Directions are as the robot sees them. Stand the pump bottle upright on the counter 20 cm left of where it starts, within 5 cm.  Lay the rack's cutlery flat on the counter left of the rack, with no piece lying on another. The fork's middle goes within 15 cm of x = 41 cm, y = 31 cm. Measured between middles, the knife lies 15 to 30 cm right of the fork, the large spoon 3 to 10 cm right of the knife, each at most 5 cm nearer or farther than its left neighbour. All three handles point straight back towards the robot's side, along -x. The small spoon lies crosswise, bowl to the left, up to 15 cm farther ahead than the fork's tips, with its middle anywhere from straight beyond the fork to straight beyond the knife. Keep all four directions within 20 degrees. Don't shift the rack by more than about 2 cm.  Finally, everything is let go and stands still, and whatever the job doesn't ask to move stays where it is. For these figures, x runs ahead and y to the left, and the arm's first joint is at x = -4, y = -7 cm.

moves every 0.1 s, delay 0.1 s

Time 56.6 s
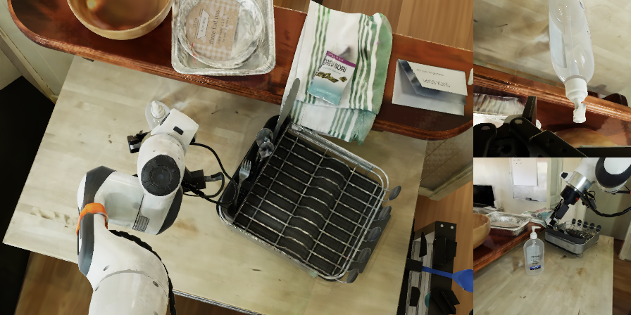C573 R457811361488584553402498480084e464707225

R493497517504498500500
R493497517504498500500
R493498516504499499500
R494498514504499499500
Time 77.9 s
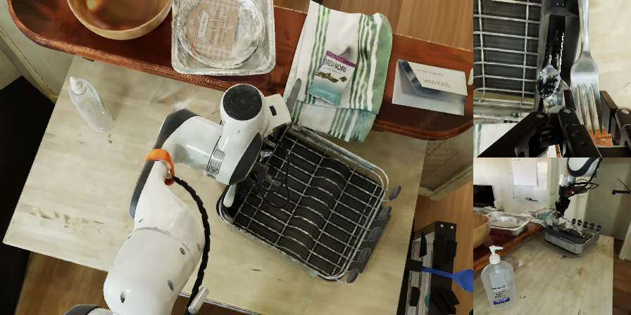C573 R509814354505599510408501540024e462713242

R504503498496500501490
R504503498
R505500497
R506497498
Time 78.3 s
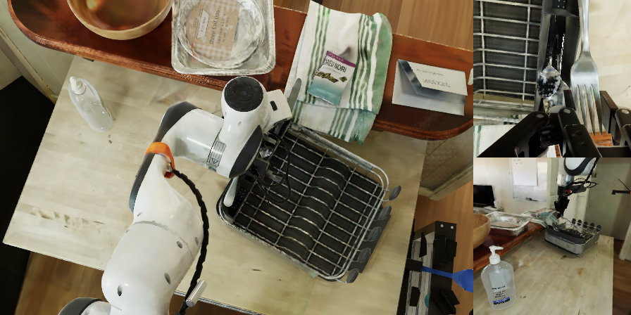C573 R509816354505600507408502540024e461715244

R504497498
R501497499
hold
R498500499
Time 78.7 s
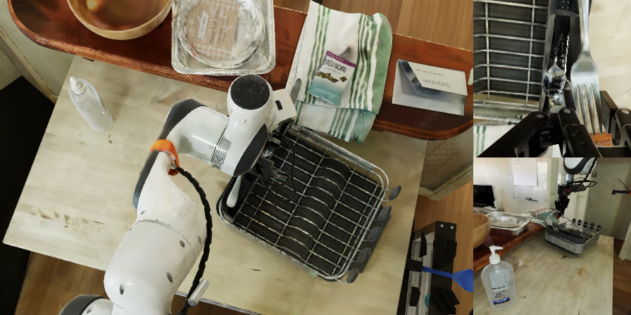C573 R510815354504600506408501540024e462715244

R498500499
hold
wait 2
R489504499498500501490
R478508498495499502490
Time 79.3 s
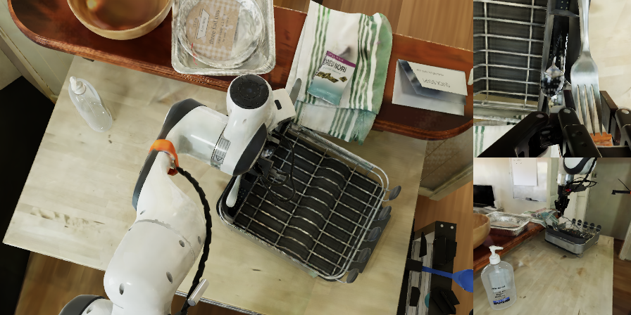C573 R510815354504600506408501540024e461715244

R469511499493499503490
R464513501492499503490
R465515503492500503490
R466516503491500502490
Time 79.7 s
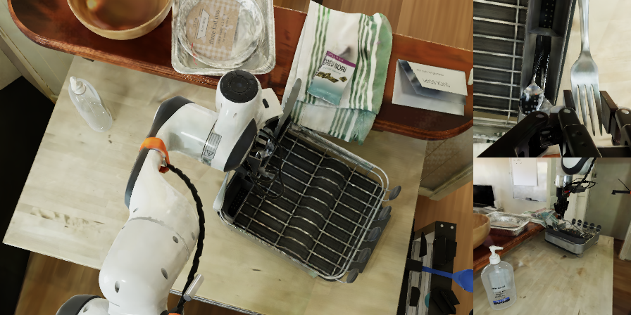C573 R499818353498600498407499537024e460716246

R467518503491500501490
R468518504492500501490
R468519504493501501490
R468520504493501500490
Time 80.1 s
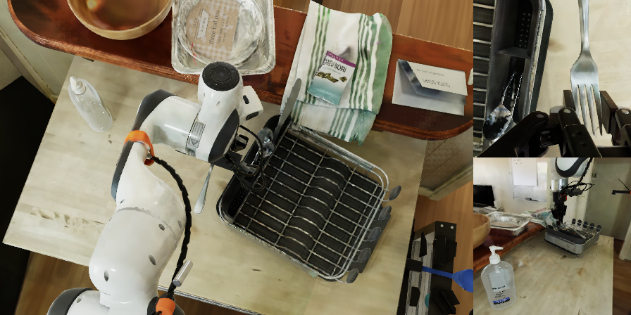C573 R487823352495599490406499534024e457719250

R469520504494501500490
R469521504494501500490
R469521504495501500490
R469522503495501499490
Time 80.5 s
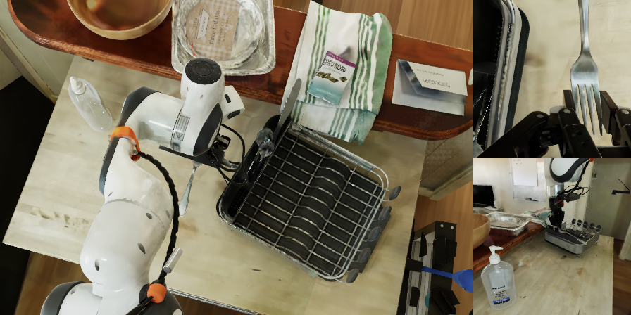C573 R477829352493598484406498533024e454722253

R469522503496501499490
R469523503496501498490
R468523503497502498490
R469524503497502498490
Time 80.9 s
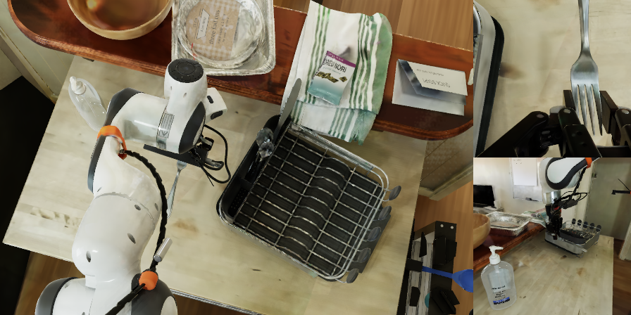C573 R467836352492598480405498532024e451725256

R469524503498501498490
R470524504498501498490
R470525505
R470525506499502498490
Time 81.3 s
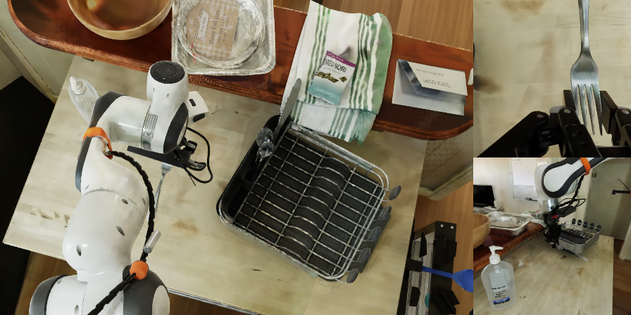C573 R456842351491597477405498531024e448728258

R470526507499501498490
R470526507
R470527508499501498490
R469527507499501497490
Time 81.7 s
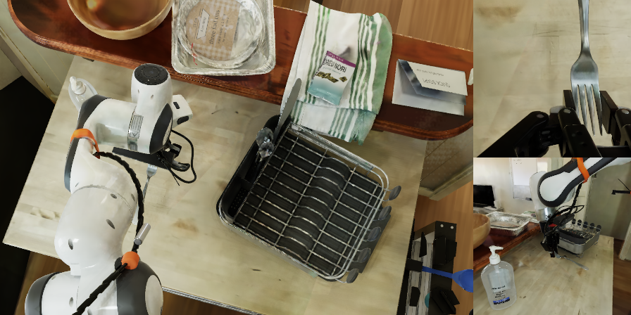C573 R446849351490596474405498530024e445731261

R469527508499501497490
R469527507499502497490
R469527507499502498490
R470527507
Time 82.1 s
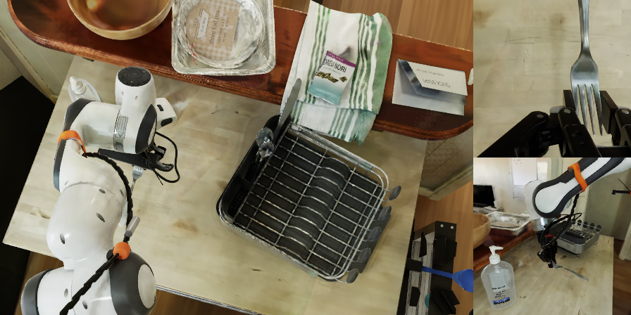C573 R436856351489595471404498529024e441736263

R470527507499501498490
R470527507
R469527508499501497490
R469528507499501497490
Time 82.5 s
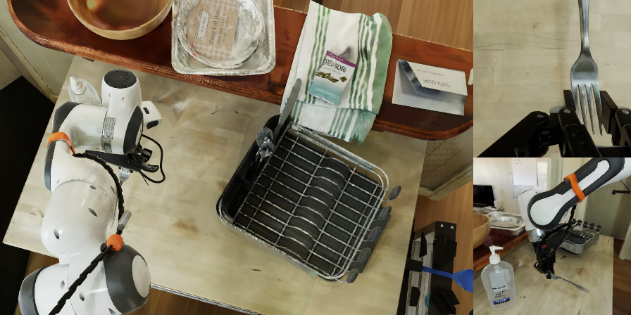C573 R426862351488594469404497528024e438741266

R469528507499501497490
R472527506499501497490
R480522506499501497490
R486521506500501497490
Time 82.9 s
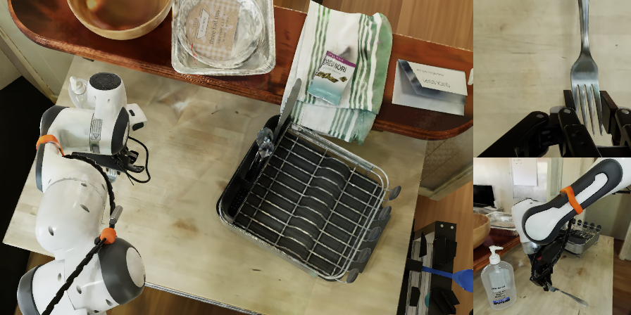C573 R417869351488594467404498527024e436747269

R490519505500502497490
R493516504500502497490
R496516504500502497490
R498515504500502497490
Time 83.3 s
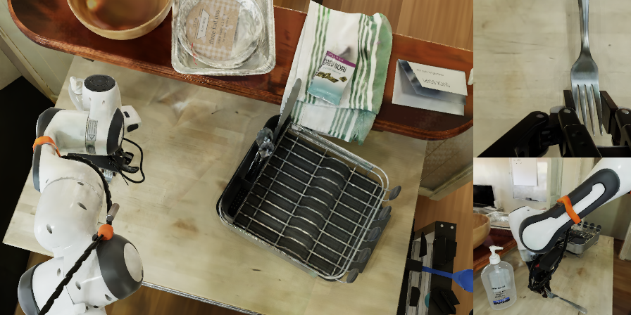C573 R415873351489594466404498526024e434750270

R499515504501502497490
R500515504501502498490
R500515505501502498490
R500515505501502498490
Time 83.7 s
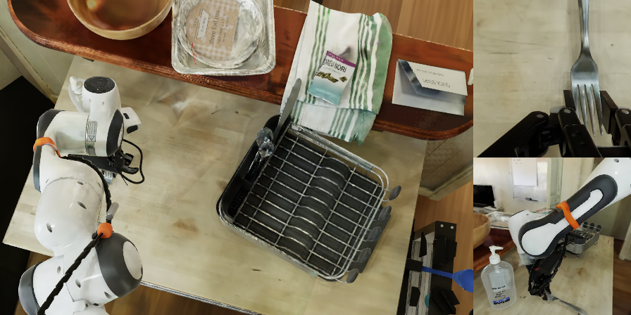C573 R414876351489593466404499526024e434752271

R500513506502502498490
R500511506502502498490
R501508507502502498490
R501506507502502498519
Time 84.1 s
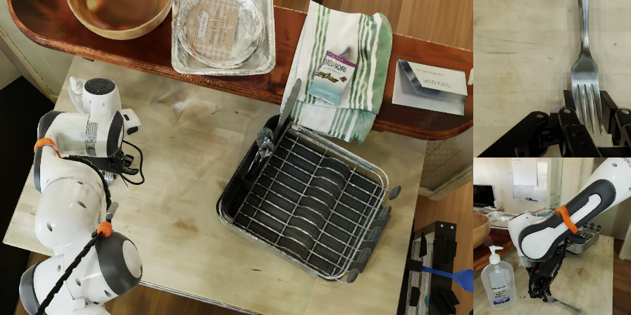C573 R414878351489593465404499526024e433754271

R501506506502502498519
R501506506502502498519
R501506505501502498512
R501504503
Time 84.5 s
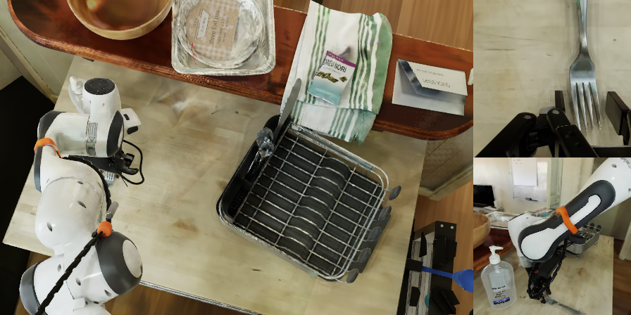C573 R414879352490594466404499528043e433754272

R501503502
hold
hold
hold
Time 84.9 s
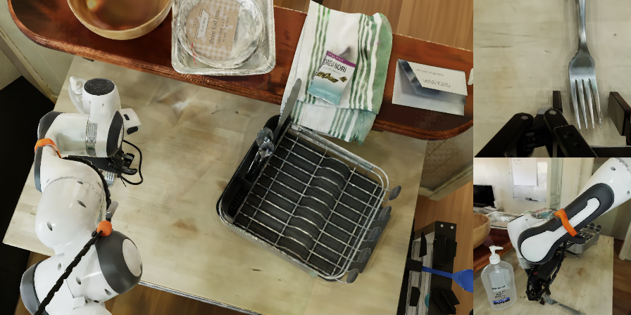C573 R414880352490594467404500529043e433755272

hold
hold
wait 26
R501485500
R503471500
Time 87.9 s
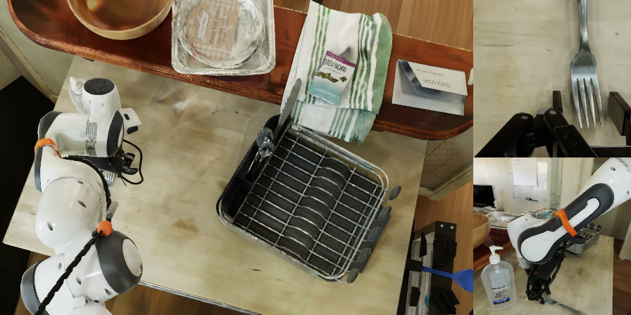C573 R414879352491594467404500528043e433754271

R521458501503501500500
R540451501504502499500
R557450499505503499500
R565452496506502500500
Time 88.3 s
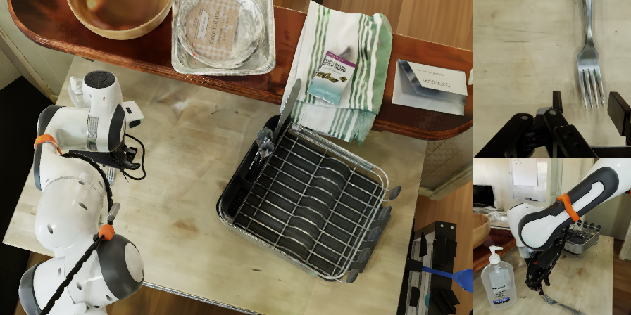C573 R422867355492595470405501530043e436747269

R567455494506501500500
R567458494507501500500
R565460496508501500500
R564460497509500500500
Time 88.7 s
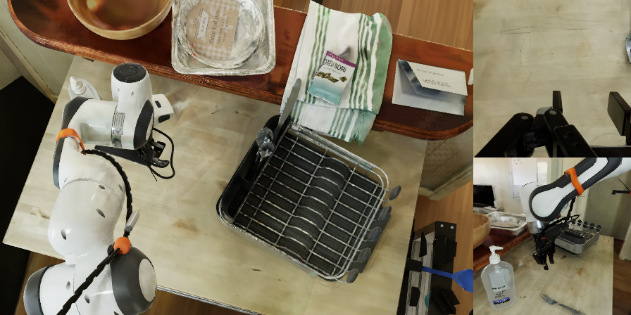C573 R443853354492596474405501533043e444735264

R564460498509500499500
R564460499509500499500
R563460500509500499500
R563460501509500499500
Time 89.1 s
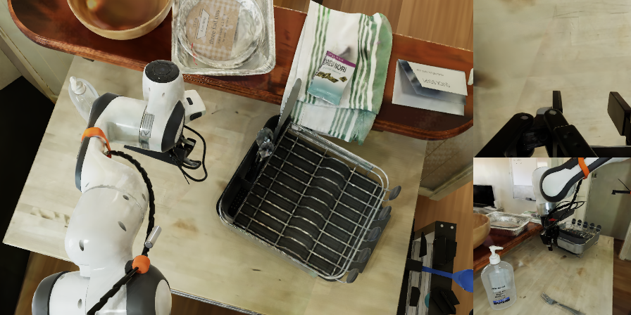C573 R463840354494598481406501534043e451727258

R563460501509500499500
R564460502509500499500
R560462503509500499500
R557465503509499499500
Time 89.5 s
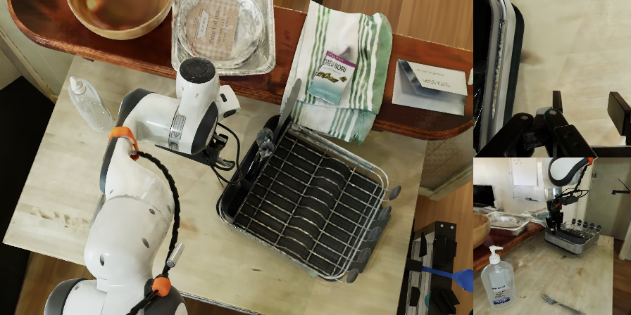C573 R483828354495599488407500537043e457721253

R548472503508499499500
R541479503506499499500
R538487504506499499500
R538492505505499498500
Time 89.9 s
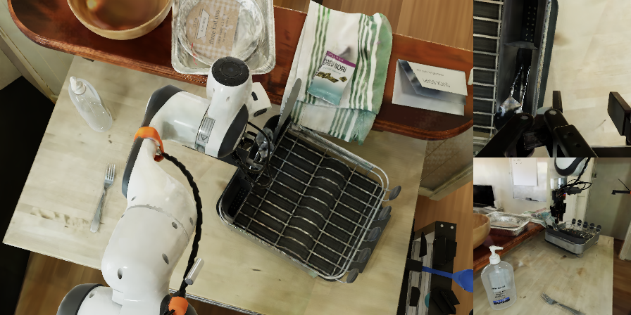C573 R496820354495600493407498538043e462718250

R540498506505498498500
R541502507506498498500
R531503508505498498500
R528507509505498498500
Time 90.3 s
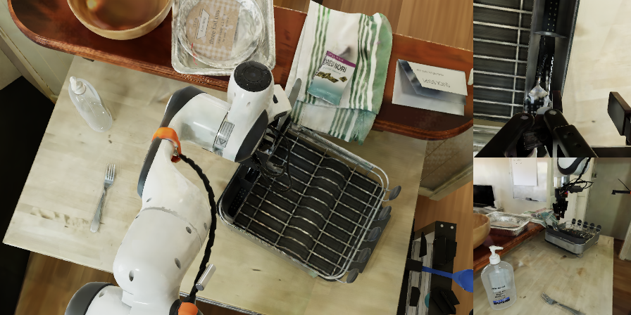C573 R507819353496600496408498538043e465718250

R524510510504499498500
R523512510504499499500
R520512510504499499500
R518512511504498499500
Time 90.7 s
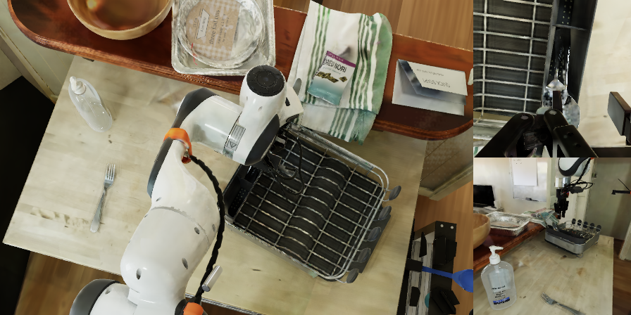C573 R513820353498600496408499538043e466719250

R515511512504498500500
R513510512504499500500
R512510512504499500500
R512509512504499500500
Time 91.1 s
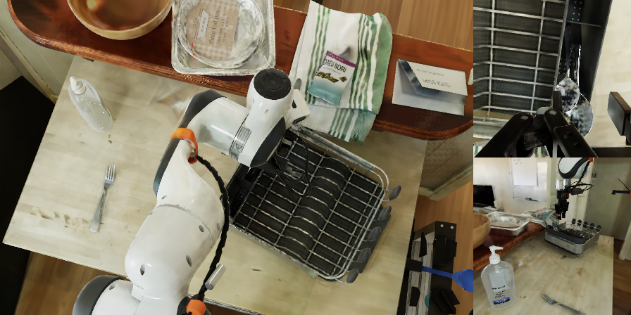C573 R516822353498600497408500538043e467720251

R512510512504499500500
R511509512504499500500
R509507513504499500500
R507506513504498500500
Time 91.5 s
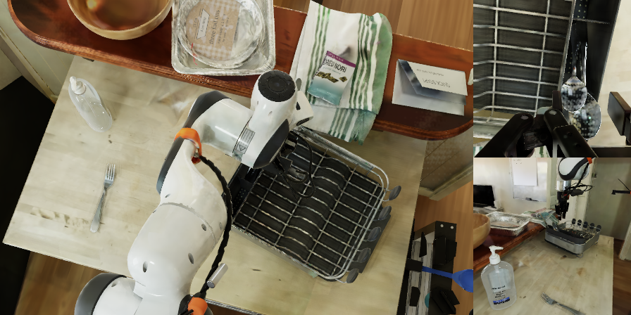C573 R518823353498600497408500539043e467720252

R505504513504498500500
R505504513504499500500
R504504512504499500500
R504504512504499501500
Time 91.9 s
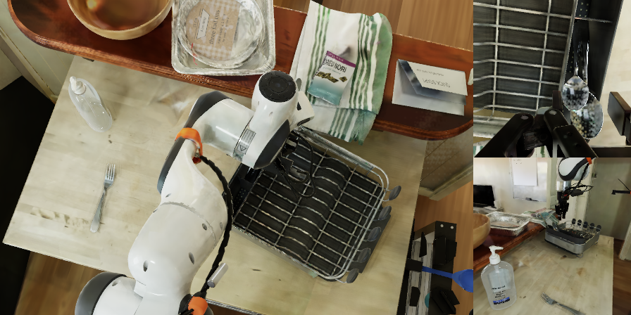C573 R518824353499600498408499538043e467720252

R504504510503499500500
R505503507
R503501504
R502499503
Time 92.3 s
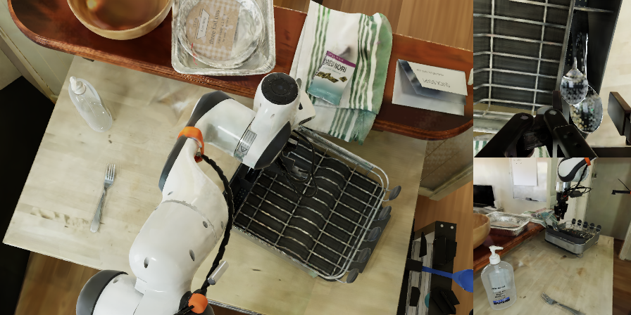C573 R519825355498600501407498538043e467721253

R501498501
R500498500
hold
hold
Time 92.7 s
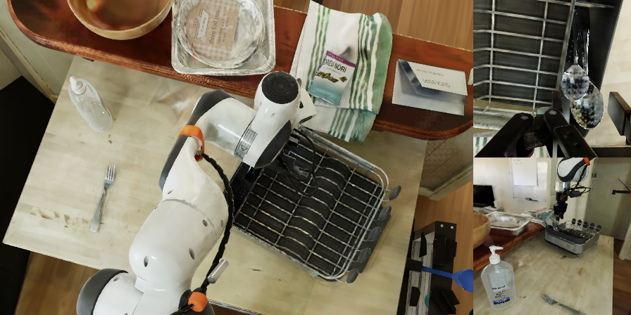C573 R519825356499600501407498537043e467722254

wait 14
R501510502500499500500
R502521505500498500500
R502529506
R503531508501497500500
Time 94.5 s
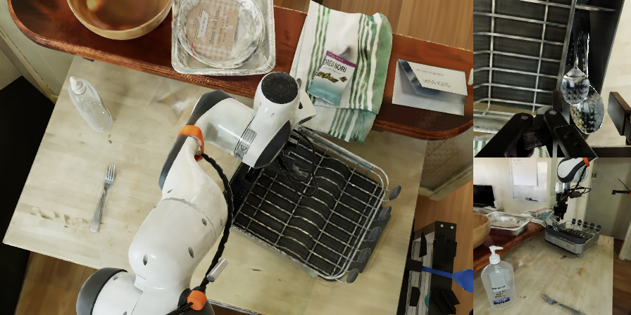C573 R519828355498600499407498537043e467723255

R504528509
R503523509
R503519508
R503515508
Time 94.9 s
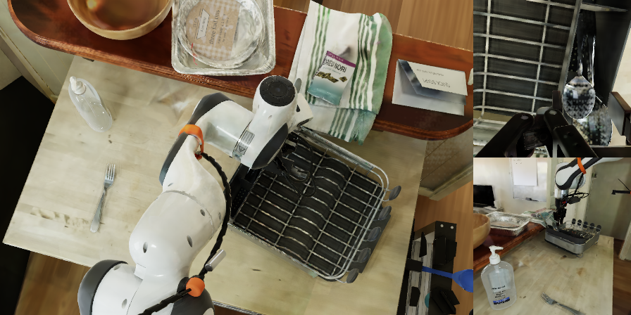C573 R519835356499600498406499535043e466725258

R503513507
R503511507
R502512506
R502512506
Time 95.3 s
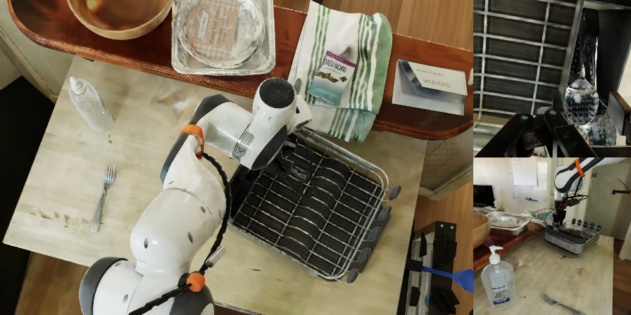C573 R519838356499600498406499535043e466726260

R502511506
R502509506
R502506506
R502505506
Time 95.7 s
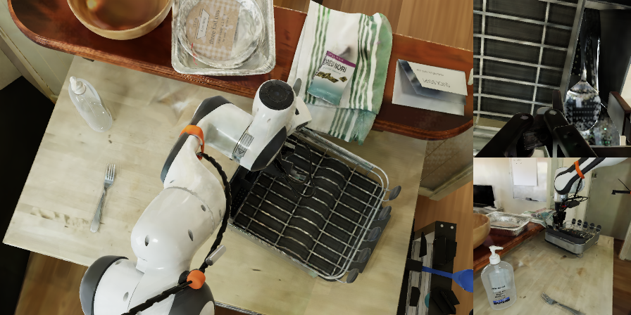C573 R519840356499600498406500535043e466727260

R502504506
R502504506
R502503505
R501502503501500501460
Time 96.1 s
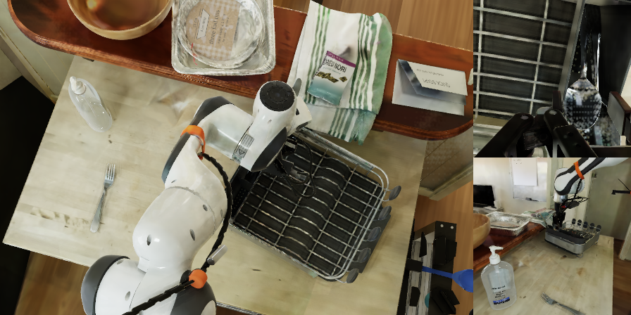C573 R520840357499600500406499535043e467727260

R500501502500500500460
R500500501500500500460
R500499501500500500467
R500499501500500500467
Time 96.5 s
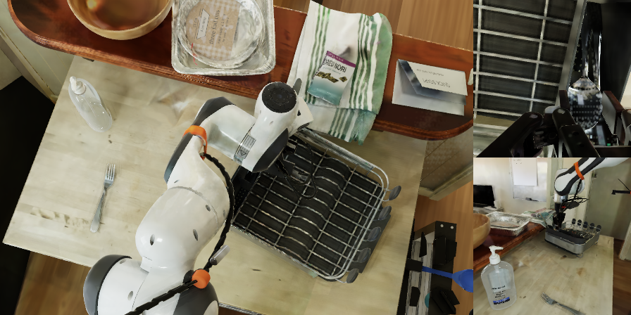C573 R520841357498600501406498535032e468727260

R500499501500500500467
hold
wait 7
R502490503505500497490
R503480506509500494490
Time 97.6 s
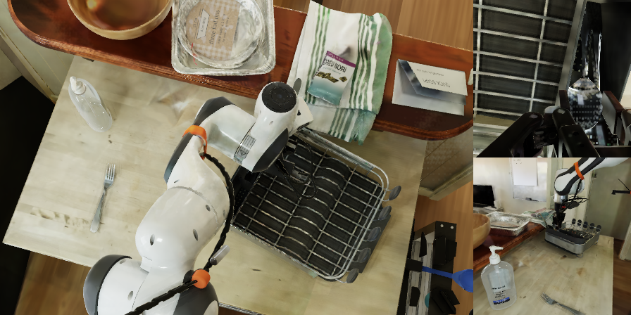C573 R520840358499600501406498535032e468727260

R504469506514500491490
R502463501516500489490
R501459494514500490490
R499458489512501491490
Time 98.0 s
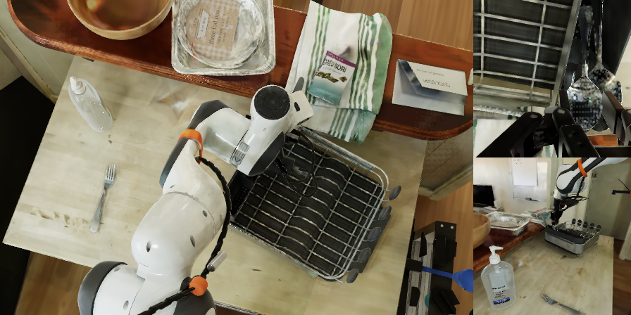C573 R523831365509598518406502534032e467723256

R500451487507501495490
R501445487503501498490
R502443489
R502443488497502501490
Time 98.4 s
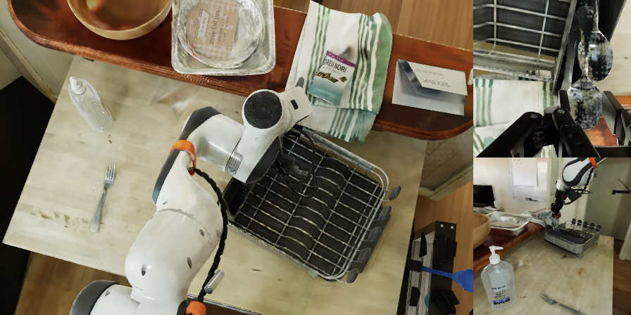C573 R524816366513596526406503534032e466717248

R500460489496502501490
R499478490496502501490
R499494490496502500490
R500503489496502499490
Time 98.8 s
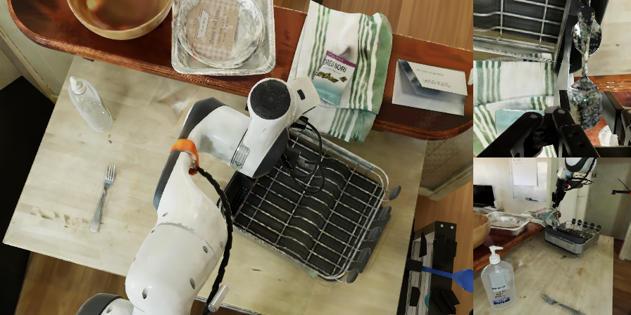C573 R525805366511596526406501534032e468715244

R500504490496502499490
R500504490496501499490
R500503492497501499490
R500502494
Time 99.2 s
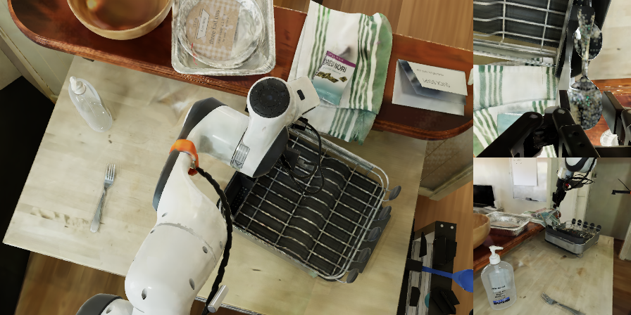C573 R525806364511597523406503535032e468715244

R500501496
R500501497
hold
hold
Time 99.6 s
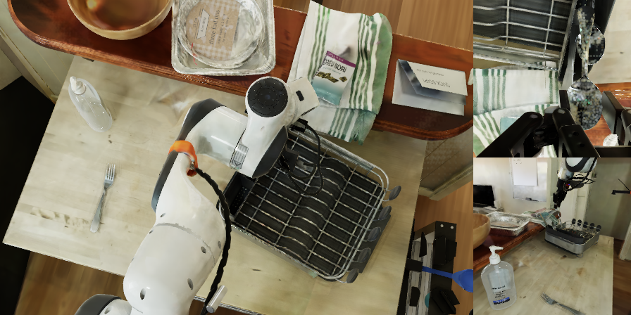C573 R525806363512597522406504535032e467714243

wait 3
R490501502498493501490
R481503503495486502490
R472504505493479503490
R468504508492476503490
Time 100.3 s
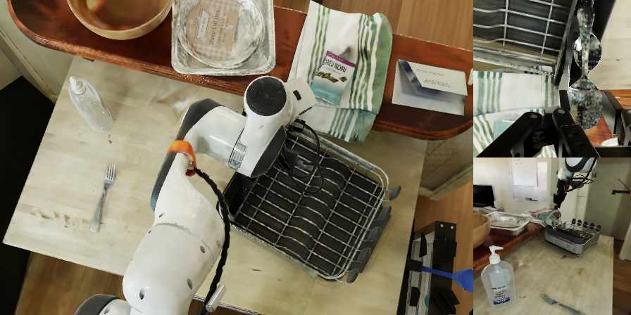C573 R521807362510598519404504526032e467715244

R468504511491474503490
R469505513491474503490
R471508515490474502490
R472509516490474502490
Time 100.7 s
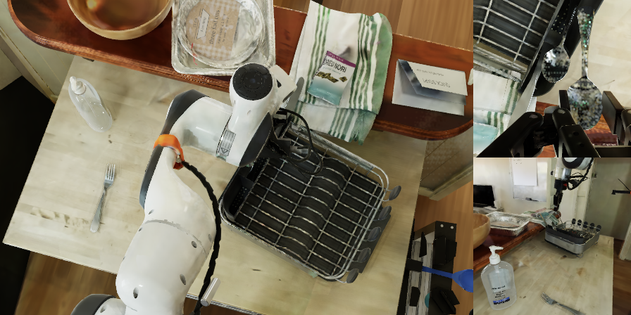C573 R510808362504599511400504501032e466716246

R473511516490473501490
R473511517490473500490
R473512516490473499490
R474512516490473498490
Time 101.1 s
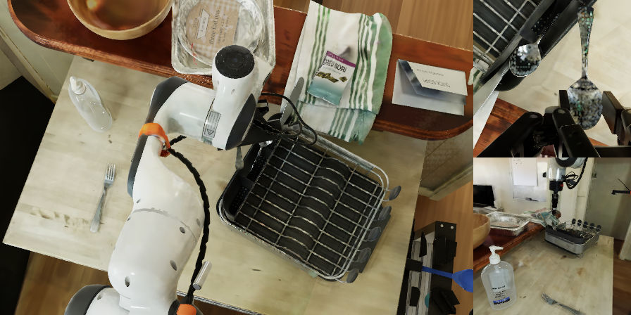C573 R499810364502600501403502475032e464719250

R473514516490473498490
R473515515491473497490
R472518515491473497490
R472520514492473496490
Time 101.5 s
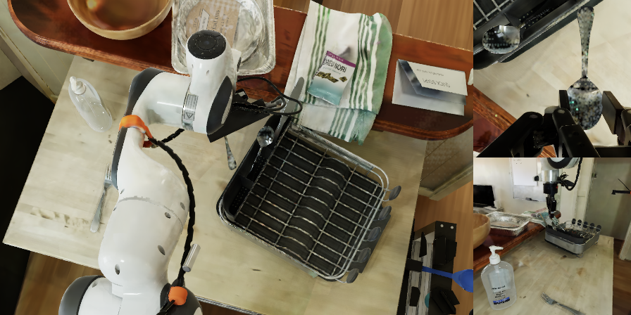C573 R490813365506600493413502450032e461723255

R471523513493475496490
R470525513493476496490
R471527511494478497490
R472528511495479497490
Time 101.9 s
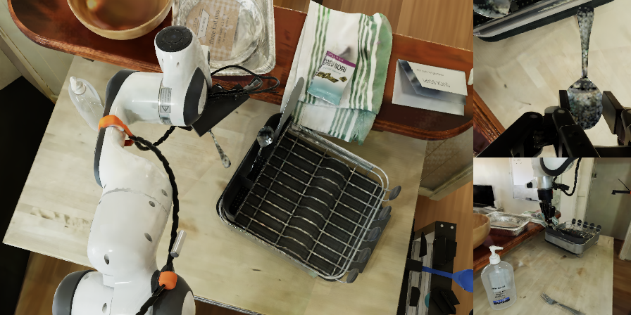C573 R480820367513598488427502431032e457726258

R475530510496481498490
R476532510497482498490
R477534511499484499490
R477536511500485500490
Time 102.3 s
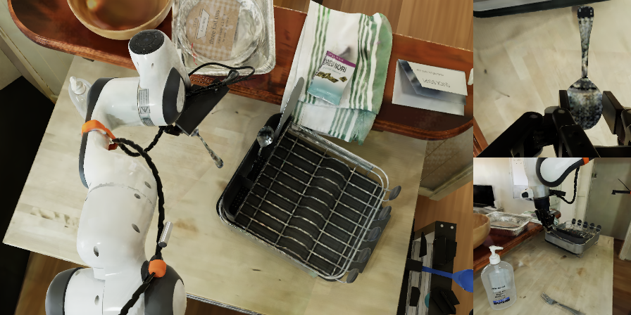C573 R472827367519597486440500420032e454729261

R477538509500485500490
R478538507500486500490
R477539506500486500490
R477538506500486500490
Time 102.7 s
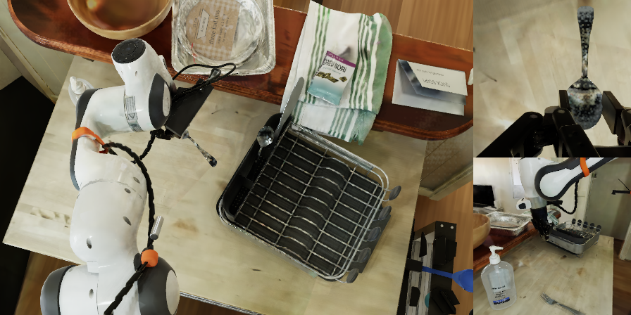C573 R465837368522597487450500413032e451732263

R476539506500486500490
R476538506500486500490
R476539506500486501490
R477539506500486501490
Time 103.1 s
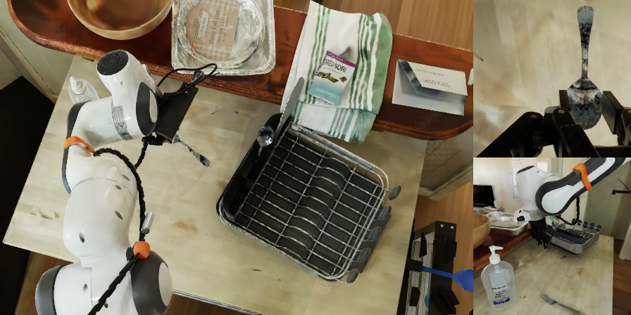C573 R458846368525596489461500408032e448735265

R477539505500487501490
R477539505501487500490
R478539505501487500490
R479540505500488501490
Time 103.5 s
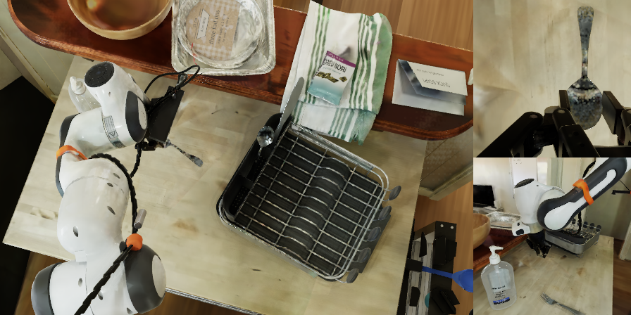C573 R451856368527596492472500404032e445738267

R484537505500490501490
R489534506500493501490
R494531506501495502490
R496530507501496502490
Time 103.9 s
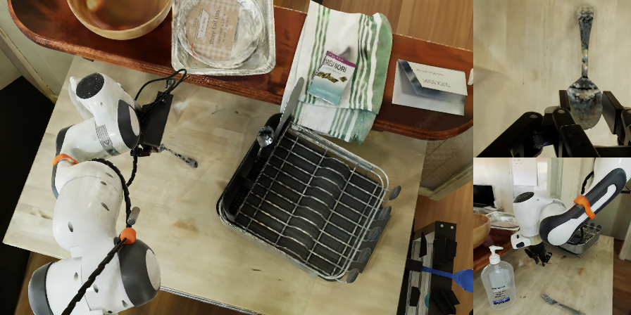C573 R448864367529596493479499402032e442742268

R497531507501497502490
R498531507501498502490
R498527507501498502490
R498525507501498503490
